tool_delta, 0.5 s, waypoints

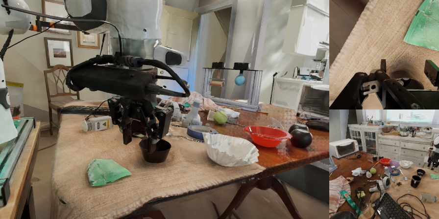R -44 168 388, 3 99 15, -88 -4 48, 61. Camera 243, 1 22 98, 100 -6 0

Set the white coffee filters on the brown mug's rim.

R375417490538496431501
